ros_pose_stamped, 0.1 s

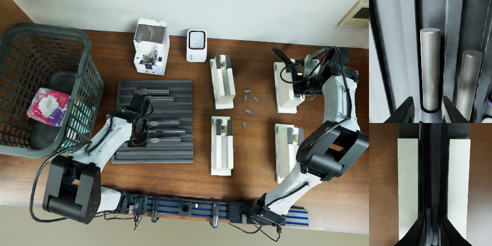R 472 -395 116, 34 1 -94, 3 -100 -1, 13. L 241 196 49, 2 0 -100, 100 9 2, 24. Camera 51 20 897, 30 2 -95, 7 -100 1
right_pose: {position: {x: 0.4719, y: -0.3951, z: 0.1156}, orientation: {x: -0.985, y: -0.014, z: -0.171, w: 0.005}}
right_gripper: {position: 0.0135}
left_pose: {position: {x: 0.2415, y: 0.1960, z: 0.0490}, orientation: {x: 0.675, y: 0.738, z: 0.008, w: 0.009}}
left_gripper: {position: 0.0239}

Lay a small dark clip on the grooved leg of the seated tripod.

right_pose: {position: {x: 0.4708, y: -0.3951, z: 0.1371}, orientation: {x: -0.982, y: -0.015, z: -0.186, w: -0.004}}
right_gripper: {position: 0.0130}
left_pose: {position: {x: 0.2448, y: 0.1956, z: 0.0443}, orientation: {x: 0.675, y: 0.738, z: 0.009, w: 0.007}}
left_gripper: {position: 0.0237}
